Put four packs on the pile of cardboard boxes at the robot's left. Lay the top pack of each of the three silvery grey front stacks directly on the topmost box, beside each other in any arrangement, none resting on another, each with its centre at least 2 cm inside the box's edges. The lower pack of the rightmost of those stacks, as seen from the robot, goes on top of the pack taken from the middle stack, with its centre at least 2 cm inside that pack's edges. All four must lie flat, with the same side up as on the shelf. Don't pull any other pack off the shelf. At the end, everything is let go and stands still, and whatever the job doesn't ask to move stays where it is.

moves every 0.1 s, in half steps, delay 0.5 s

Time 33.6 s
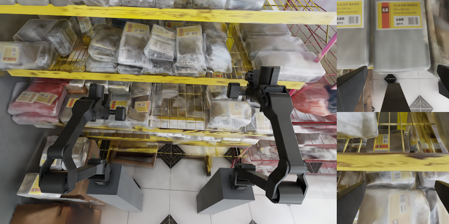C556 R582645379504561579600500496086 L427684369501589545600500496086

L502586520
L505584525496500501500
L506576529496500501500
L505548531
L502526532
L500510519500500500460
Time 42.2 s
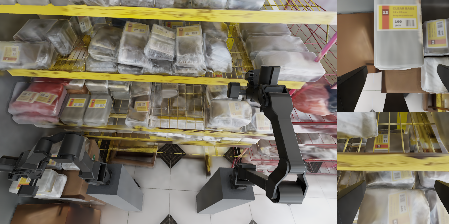C556 R582645379504561579600500496086 L347709301456590500500500600086

hold
hold
hold
hold
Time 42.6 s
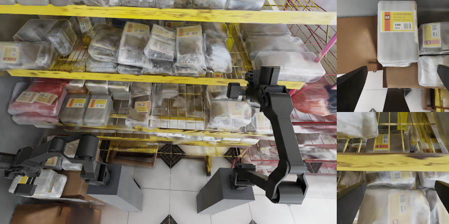C556 R582645379504561579600500496086 L349703301455589500500500600086

hold
hold
hold
hold
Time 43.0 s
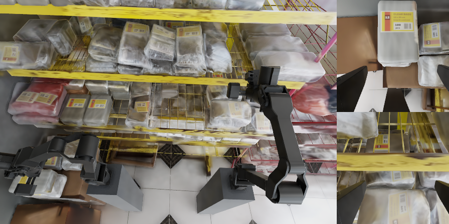C556 R582645379504561579600500496086 L349703301455589500500500600086

hold
hold
hold
hold
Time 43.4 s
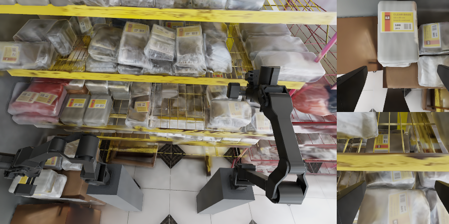C556 R582645379504561579600500496086 L349703301455589500500500600086

done
